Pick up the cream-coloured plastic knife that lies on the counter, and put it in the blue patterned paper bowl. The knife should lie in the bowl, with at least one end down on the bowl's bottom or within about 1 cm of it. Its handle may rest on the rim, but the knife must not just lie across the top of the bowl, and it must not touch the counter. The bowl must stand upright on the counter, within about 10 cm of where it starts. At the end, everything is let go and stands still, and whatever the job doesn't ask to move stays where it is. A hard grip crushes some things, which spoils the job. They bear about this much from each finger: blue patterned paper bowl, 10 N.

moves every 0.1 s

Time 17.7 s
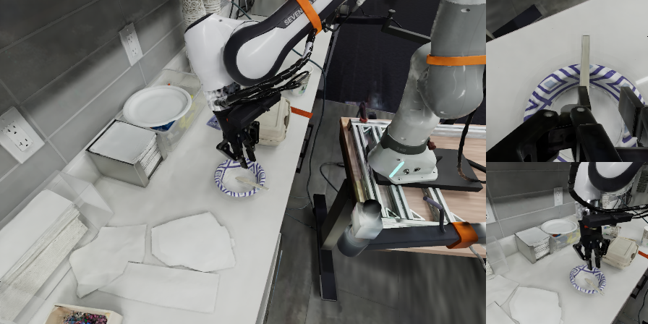C550 R502636363529592474432500426029e589521399

hold
hold
hold
hold
hold
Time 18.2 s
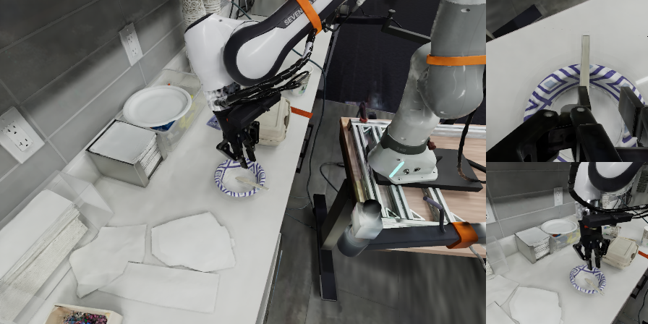C550 R502636363529592474432500426029e589521399

hold
hold
hold
hold
hold
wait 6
done
